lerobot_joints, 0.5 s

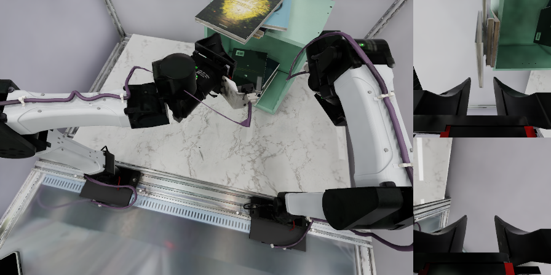R joints 12 82 90 -90 51 -20, 237 -397 304, 26 -74 -62, 35 -53 77, 51. L joints -66 81 69 12 -41 91, 295 -14 393, 91 -42 -1, -1 1 -100, 41. Camera -93 -68 717, 41 9 -91, 21 -98 0
{"right_j1.pos": 11.9, "right_j2.pos": 82.1, "right_j3.pos": 90.2, "right_j4.pos": -89.5, "right_j5.pos": 51.1, "right_j6.pos": -19.6, "right_grip.pos": 58, "left_j1.pos": -66.2, "left_j2.pos": 81.4, "left_j3.pos": 69.2, "left_j4.pos": 11.6, "left_j5.pos": -41.0, "left_j6.pos": 90.6, "left_grip.pos": 47}

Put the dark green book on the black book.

{"right_j1.pos": 11.9, "right_j2.pos": 82.1, "right_j3.pos": 90.2, "right_j4.pos": -89.5, "right_j5.pos": 51.1, "right_j6.pos": -19.6, "right_grip.pos": 57, "left_j1.pos": -60.7, "left_j2.pos": 89.7, "left_j3.pos": 77.8, "left_j4.pos": 12.2, "left_j5.pos": -36.0, "left_j6.pos": 90.3, "left_grip.pos": 48}
